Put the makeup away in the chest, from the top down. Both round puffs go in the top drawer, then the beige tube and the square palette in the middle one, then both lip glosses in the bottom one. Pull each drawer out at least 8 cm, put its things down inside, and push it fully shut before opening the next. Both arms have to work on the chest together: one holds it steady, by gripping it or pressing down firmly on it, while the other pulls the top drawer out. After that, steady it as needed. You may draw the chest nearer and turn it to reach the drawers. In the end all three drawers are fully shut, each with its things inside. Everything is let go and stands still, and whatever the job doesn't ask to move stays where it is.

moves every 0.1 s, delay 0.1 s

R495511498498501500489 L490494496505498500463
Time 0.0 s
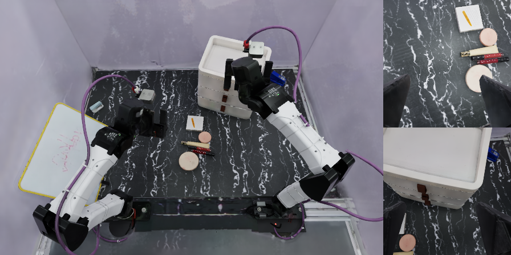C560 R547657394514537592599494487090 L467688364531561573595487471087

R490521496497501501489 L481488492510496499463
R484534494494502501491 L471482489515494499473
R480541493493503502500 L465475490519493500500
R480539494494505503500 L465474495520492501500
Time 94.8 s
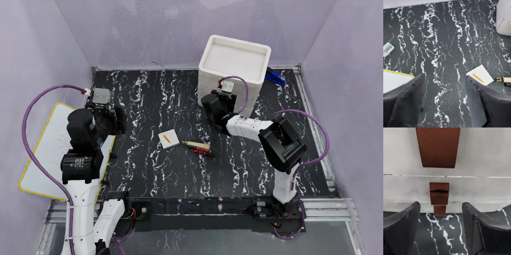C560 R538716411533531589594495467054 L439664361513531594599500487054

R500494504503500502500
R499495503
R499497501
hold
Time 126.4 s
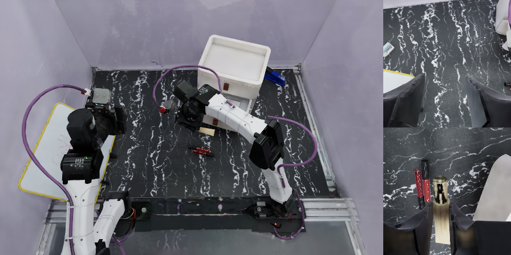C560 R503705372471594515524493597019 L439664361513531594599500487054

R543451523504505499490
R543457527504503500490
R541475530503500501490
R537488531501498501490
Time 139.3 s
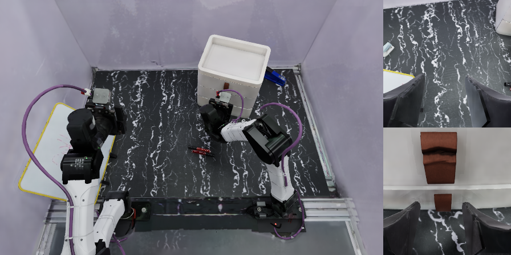C560 R536731413534526590594499465054 L439664361513531594599500487054

R502509499496498499500
R501509497496498499500
R501509496496498499500
R501509496496498499500
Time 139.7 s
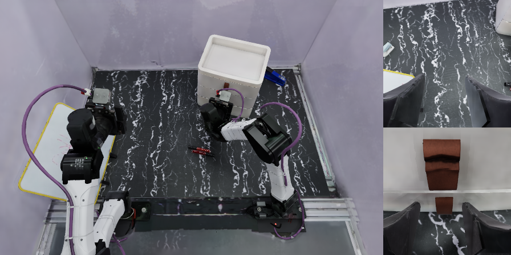C560 R536731413534527590594499465054 L439664361513531594599500487054

R501509496496498499500
R501509496497499498500
R502508495497499498500
R502507495497500498500
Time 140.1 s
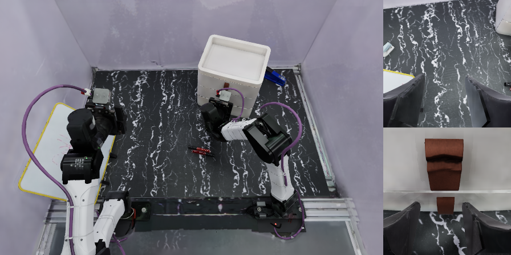C560 R536731413532527591594499466054 L439664361513531594599500487054

R502507495497500498500
R502506496
R501504497
R501503498
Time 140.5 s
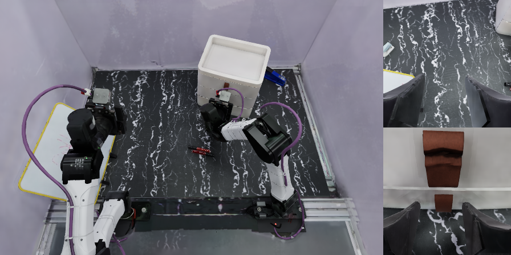C560 R537732413533529590594497467054 L439664361513531594599500487054

R500502498
R500502498
R500502498
R500501499
R500501499
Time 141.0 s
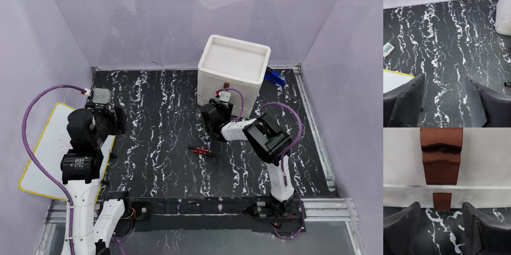C560 R537733412533529590594496467054 L439664361513531594599500487054

hold
hold
hold
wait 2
R500499501501500500460
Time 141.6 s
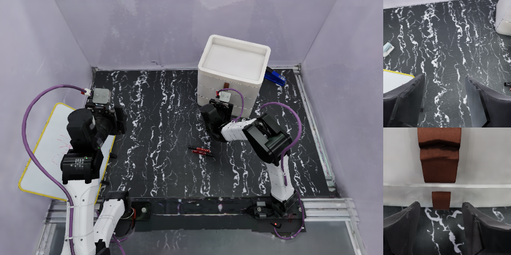C560 R537733412533529590594496467054 L439664361513531594599500487054

R500499501501500500460
R500499501501500500465
R501498500501500500488
R500498500501500500488
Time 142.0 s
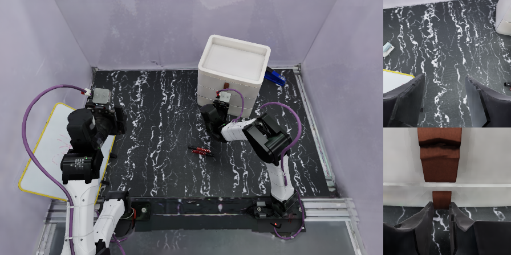C560 R537733412533529590594497467020 L439664361513531594599500487054

R500498500500500500489
R497498491
R494498482
R490499468498500500490
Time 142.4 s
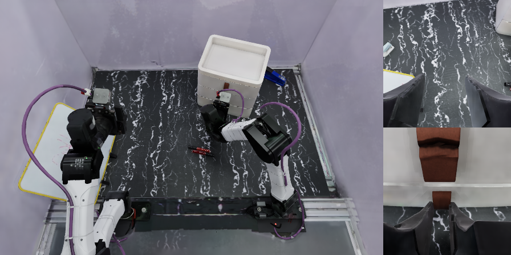C560 R537733412533529590594498466020 L439664361513531594599500487054

R486499456497500500490
R487499459496500500490
R486498458495499500490
R486498457495499500490
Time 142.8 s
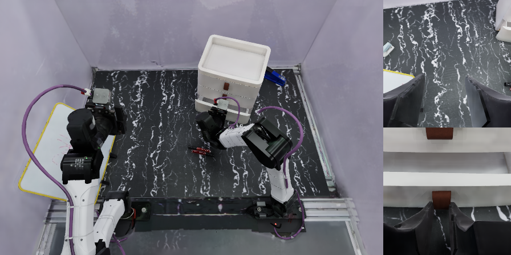C560 R533733401534529590594498465019 L439664361513531594599500487054

R487498460495498500490
R486498456495498500490
R485498454494498500490
R488498462494498500490
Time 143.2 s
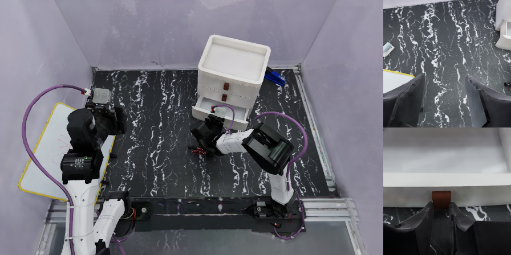C560 R529733391535530589593498464019 L439664361513531594599500487054

R488497464494498500490
R489497467494498500490
R490497471494498500490
R492497475494498500490
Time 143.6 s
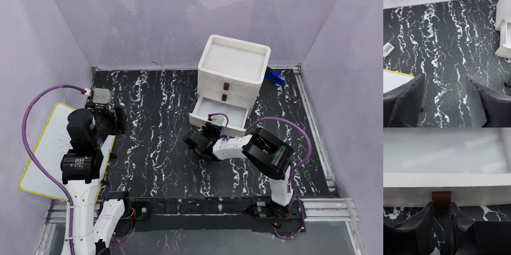C560 R526733381534530589593499464019 L439664361513531594599500487054

R494497481494498500490
R495496485494498500490
R496496489495498500522
R497496491495498500522
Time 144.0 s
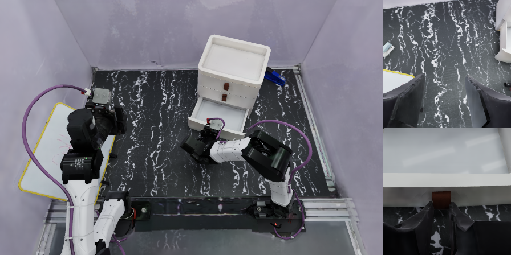C560 R525734378534531589593498464021 L439664361513531594599500487054

R497496493495498500519
R496492496497498502500
R495491497
R495490498
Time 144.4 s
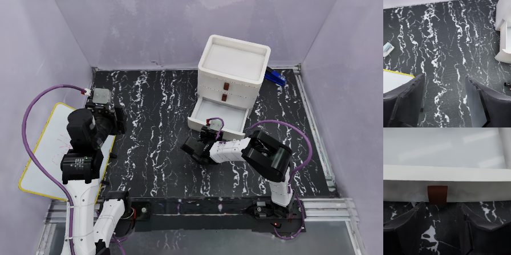C560 R526735377534534588594495466040 L439664361513531594599500487054

R495489498
R497483491500495504514
R500480483499490506514
R504480477496483507510
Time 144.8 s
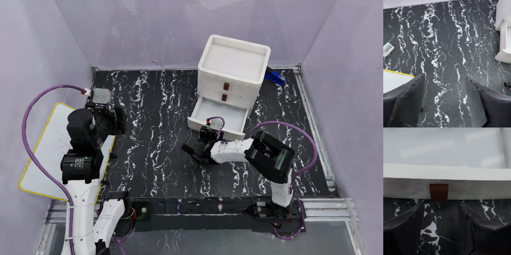C560 R525730373527537589596499471054 L439664361513531594599500487054

R507484475494478506500
R501490481492475505500
R495494485491473503500
R490500490490471501500
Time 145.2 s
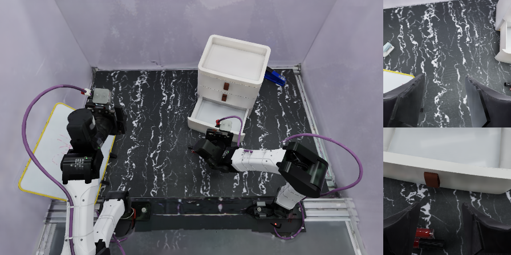C560 R527723366504544590600506493054 L439664361513531594599500487054

R489504492489470499500
R489507495489470497500
R487508495489470496500
R485509495490469495500
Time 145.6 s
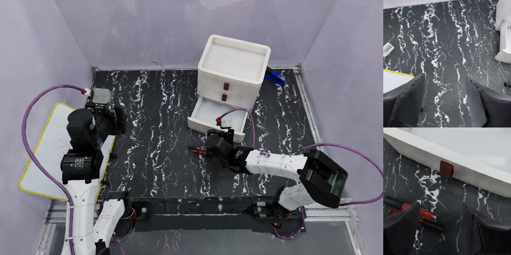C560 R525722364484553584599506514054 L439664361513531594599500487054

R485510494490469494500
R484509495491469493500
R483507495491468493500
R481502497492468494500
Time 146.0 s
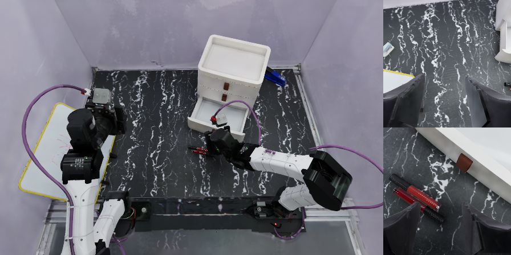C560 R522725362467563570592504539054 L439664361513531594599500487054

R479500500492468494500
R479503499493468493500
R481509498492468491500
R483512497493469490500
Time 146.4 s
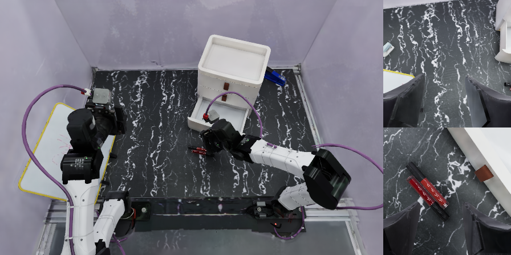C560 R516723361453570553576503565054 L439664361513531594599500487054

R484511497493469490500
R484510498494469490500
R485510498494469490500
R487510499495470490500
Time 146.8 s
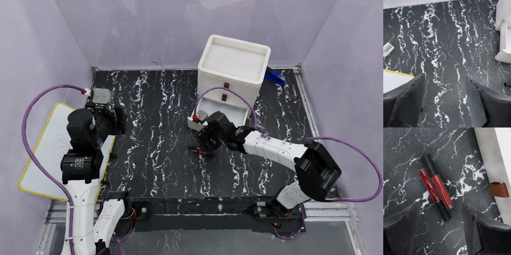C560 R512723361448577537559501580054 L439664361513531594599500487054

R489511498496472490500
R492511499496476492500
R492511499497478492500
R491511499497478492500
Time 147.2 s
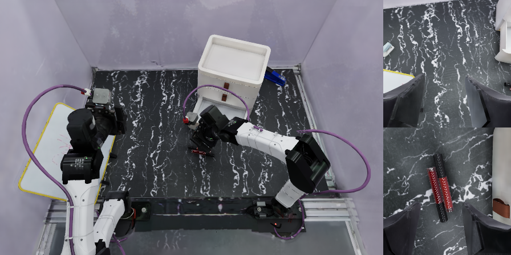C560 R509723360448582523540499592054 L439664361513531594599500487054

R491511500497479493500
R493511499497484495500
R496512499497489497500
R498511499498493499500
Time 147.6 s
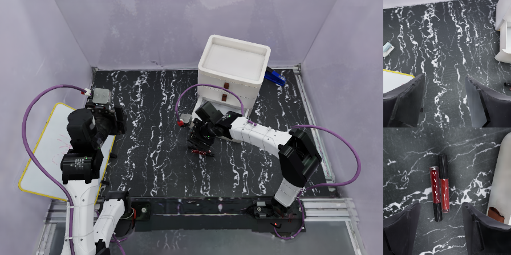C560 R508724360451586516527498596054 L439664361513531594599500487054

R496509501498495500500
R495509502498496501500
R494509502498497501500
R495508503498497501500
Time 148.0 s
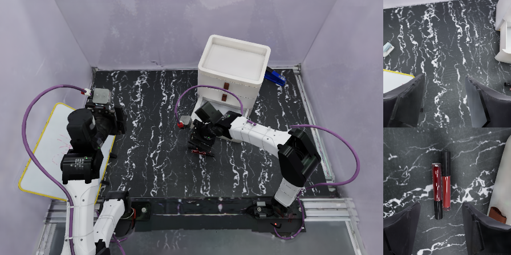C560 R508725359452587513524499597054 L439664361513531594599500487054

R495504503
R495499503
R497497504
R498497504
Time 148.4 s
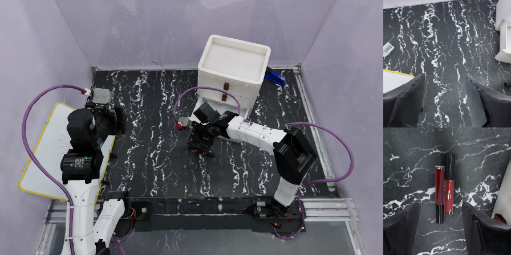C560 R507727359451587510522501598054 L439664361513531594599500487054

R499498503
R500499502
R501500502
R502500501
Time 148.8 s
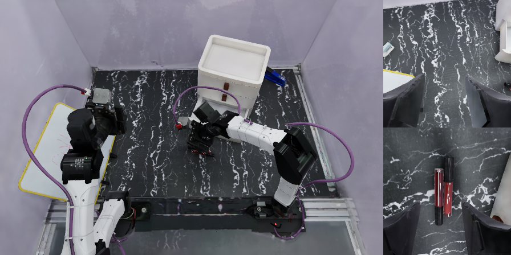C560 R507726359450586511522500598054 L439664361513531594599500487054

hold
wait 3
R503510500
R505519500
R505528500
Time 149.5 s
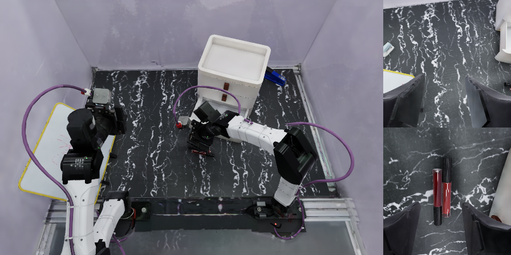C560 R507727361449585512522499597054 L439664361513531594599500487054

R507534497
R505533496
R503525497
R503521497
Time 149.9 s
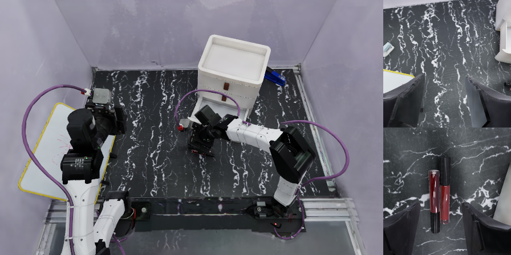C560 R507733361449585512523499597054 L439664361513531594599500487054

R503519497
R505521496
R506523495
R506523494
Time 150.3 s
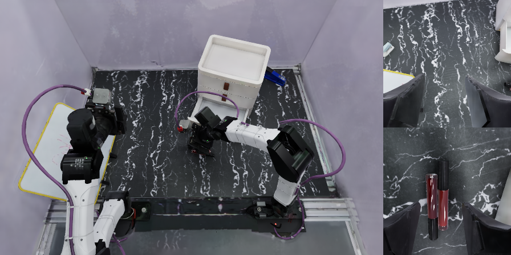C560 R507735361449585513523499597054 L439664361513531594599500487054

R506522494
R506520494
R506517494
R506515495
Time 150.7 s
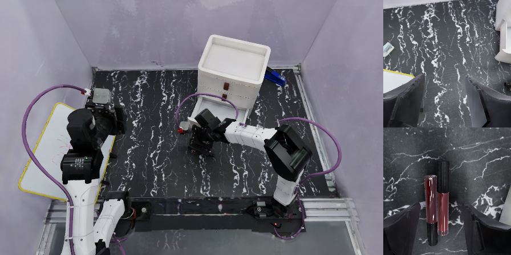C560 R507738361449585513523499597054 L439664361513531594599500487054

R506513494
R506513494498500498500
R507513493498500497500
R507513493498500497500
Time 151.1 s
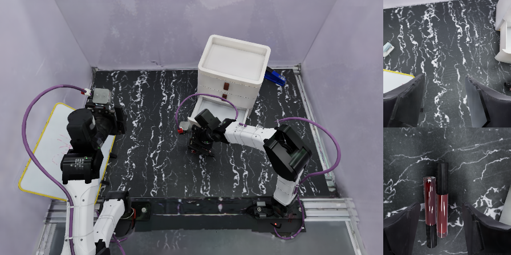C560 R507738361448585513523498597054 L439664361513531594599500487054

R506511494498500497500
R504507496
R502503498
hold
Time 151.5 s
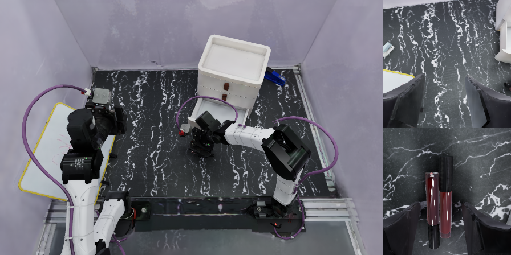C560 R508741360450586511523500597054 L439664361513531594599500487054

hold
hold
hold
R500499501501500500460
R500499501500500500460
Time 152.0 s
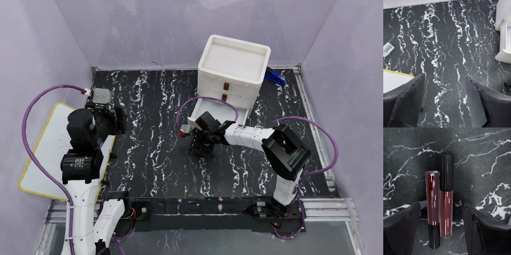C560 R508741360451586512523500597036 L439664361513531594599500487054

R500499501500500500460
R499499500500500500472
R499499500500499500472
R499499500500500500472
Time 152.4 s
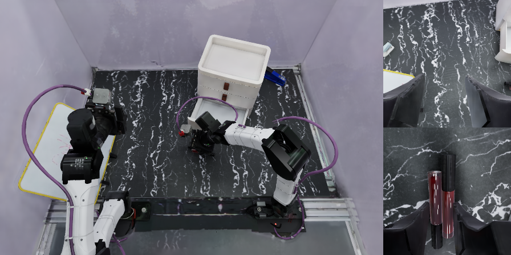C560 R509741360451586512523500597030 L439664361513531594599500487054

R500487501
R500476501
R504456506501500500490
R507437511503499501490
R513422522506499501490
R522417529508500501490
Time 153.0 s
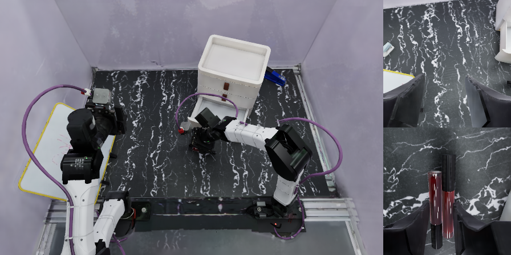C560 R510731362452587512522499597030 L439664361513531594599500487054

R529430531507500500490
R535445530505499498490
R536463529503498497490
R533473530503497498490
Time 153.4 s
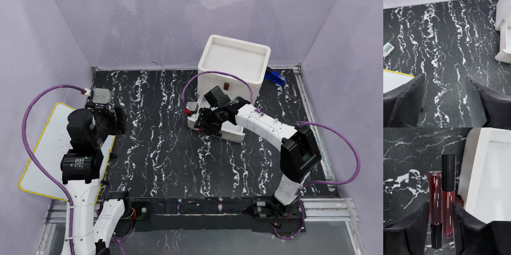C560 R518714375453586520525491596030 L439664361513531594599500487054

R527482528503496499490
R524495528502495499490
R522504530501495499490
R517504526501496500490
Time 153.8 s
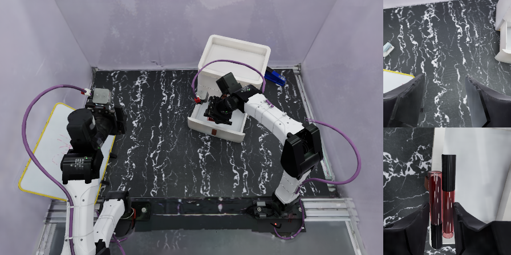C560 R528712386455586523524487596030 L439664361513531594599500487054

R516510525503496501490
R514515523504496503490
R507511517504496504490
R507524514503497503490
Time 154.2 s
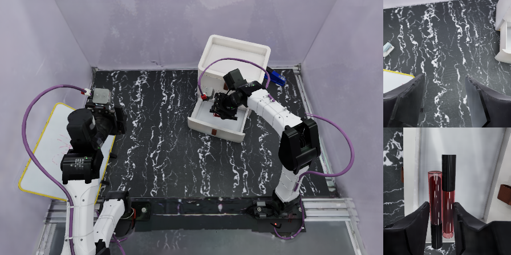C560 R534716392456586525523483596030 L439664361513531594599500487054

R506533511502497502490
R504532509502497503490
R505531511502497503490
R503525511503498504490
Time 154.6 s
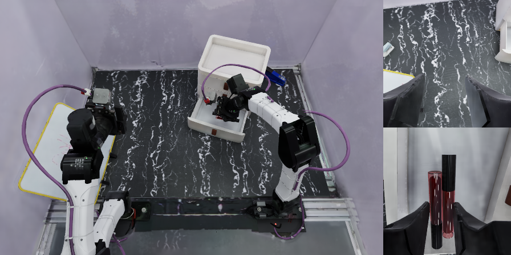C560 R537726394456586525521483596030 L439664361513531594599500487054

R501521511504498504490
R500517508503498504490
R499515507502498503490
R499512506502498503490
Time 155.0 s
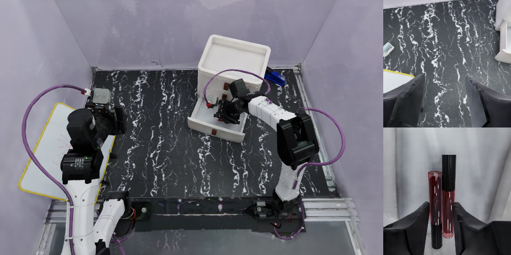C560 R538732395456585527520480596030 L439664361513531594599500487054

R499511505501498503490
R500512503501499503490
R500511503500499503490
R500512502500499503490
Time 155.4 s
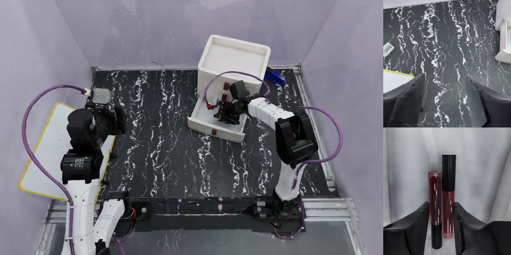C560 R539735396455585528520479596030 L439664361513531594599500487054

R500511502500499503490
R500509501500499503490
R499506501499499503490
R498503501499499503490
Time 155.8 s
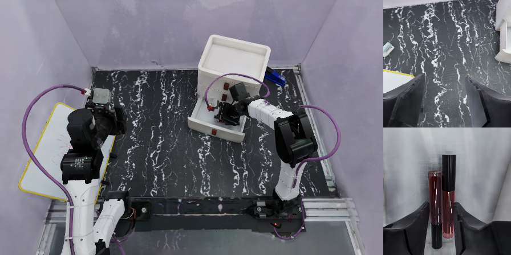C560 R539737397455585528520479596030 L439664361513531594599500487054

R498502501499499503490
R498501501499499503490
R498501501499499503490
R498501501
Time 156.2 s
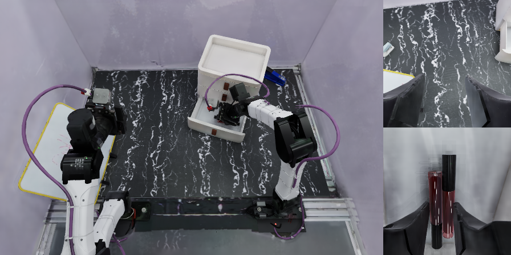C560 R539737397454585528520479596030 L439664361513531594599500487054

R498500500
R498499500
R498498501
R499498501
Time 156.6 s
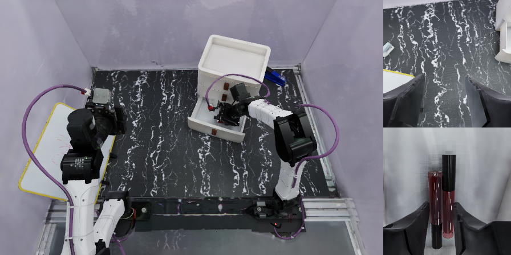C560 R539738396453584527519481596030 L439664361513531594599500487054

hold
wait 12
R500499501501500500514
R500499500501500500513
R500500500500500500513
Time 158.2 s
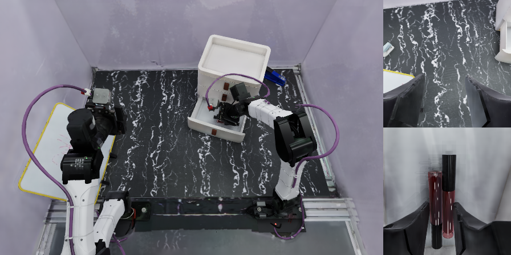C560 R539737397453584527519480596041 L439664361513531594599500487054

hold
hold
hold
hold
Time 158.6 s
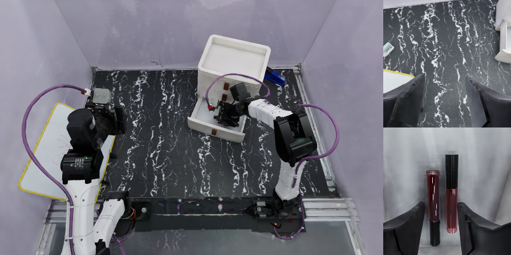C560 R539737397453584527520480596042 L439664361513531594599500487054

R500490499500503501500
R500480499499505502500
R499468497499509504500
R498457495498512505500
R497448490498516507500
R496442487498520508500
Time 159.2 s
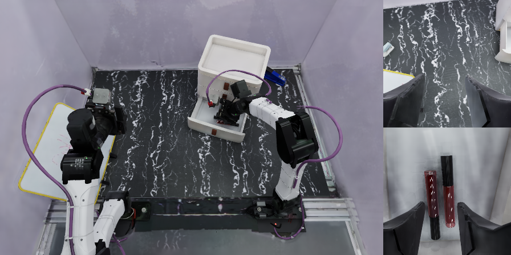C560 R538727397451582531530482594042 L439664361513531594599500487054

R496445482498524510500
R494448478498526510500
R491459475499528510540
R491471472499529510540
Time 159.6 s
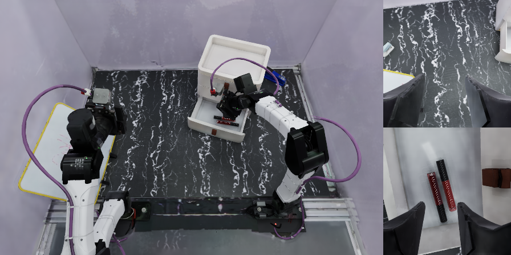C560 R535710393451576544550484585067 L439664361513531594599500487054

R492488471499530509531
R493497474500532509500
R493501478503533509500
R493500482506533509500
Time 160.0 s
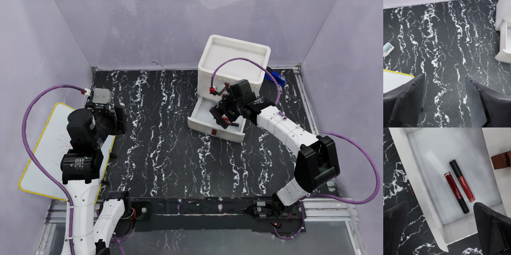C560 R532709385457573553568488572084 L439664361513531594599500487054

R494500484508533509500
R494499486510534508500
R495500487511535508500
R497502487512535507500
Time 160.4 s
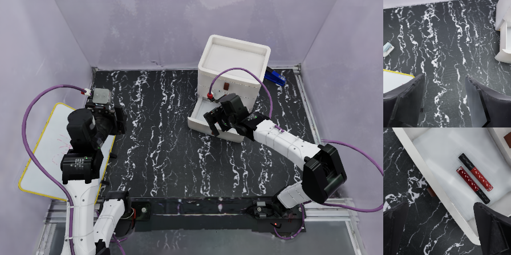C560 R526710377470567567585488551084 L439664361513531594599500487054

R500503488513536507500
R502504490514536507500
R504508493514536507500
R505514495514536506500
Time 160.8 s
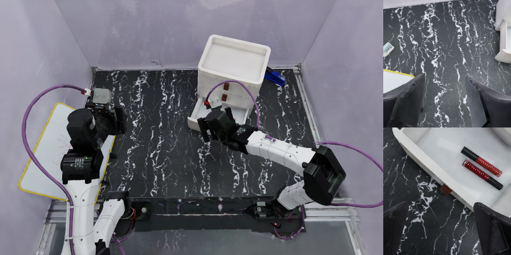C560 R522710372483560578595489529084 L439664361513531594599500487054

R508526499514536504500
R511533500514536503500
R513536506516535503500
R515535510517534503500
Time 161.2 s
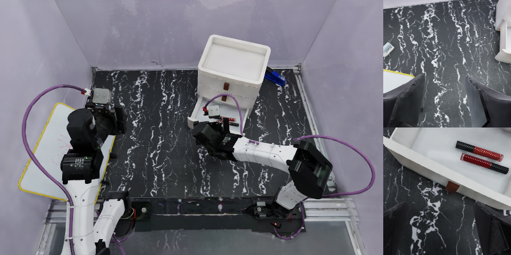C560 R520719371504552585600491501084 L439664361513531594599500487054

R515534515519533503500
R513531517520531503500
R514514527519523503500
R518500533516515501500
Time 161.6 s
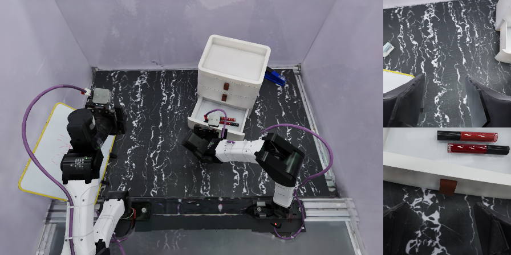C560 R522733375526544586596493475084 L439664361513531594599500487054

R523490541513509500500
R527489548511507498500
R525494537508505495500
R524500535506503494500
